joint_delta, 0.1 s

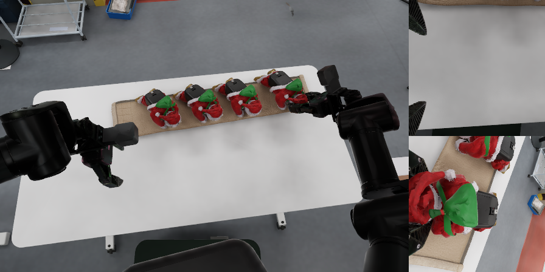R joints -54 -35 37 -46 -18 31 45, 668 -363 83, 55 37 -75, 56 -83 0, 48. L joints -106 61 -113 -121 44 54 -44, 395 217 157, -1 -22 -97, -99 -11 3, 93. Camera 152 -10 922, 41 -2 -91, -1 -100 1

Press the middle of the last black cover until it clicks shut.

R498509505520505485500456 L500500500500500500500501
